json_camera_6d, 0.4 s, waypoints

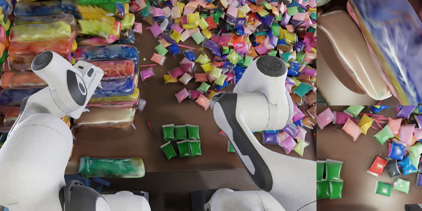R 274 10 805, 3 37 93, 100 -5 -1, 78. L -250 -28 883, 24 33 91, 43 -88 21, 78. Camera 1066, -2 -37 -93
{"right": {"position": [0.274, 0.010, 0.805], "rotation": [-0.043, -0.928, 0.371, 0.999, -0.049, -0.008], "gripper": 0.078}, "left": {"position": [-0.250, -0.028, 0.883], "rotation": [-0.869, -0.347, 0.353, 0.435, -0.876, 0.209], "gripper": 0.078}}

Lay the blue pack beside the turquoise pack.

{"right": {"position": [0.274, 0.010, 0.805], "rotation": [-0.043, -0.928, 0.371, 0.999, -0.049, -0.008], "gripper": 0.078}, "left": {"position": [-0.261, -0.082, 0.892], "rotation": [-0.955, 0.198, 0.219, -0.145, -0.961, 0.234], "gripper": 0.078}}
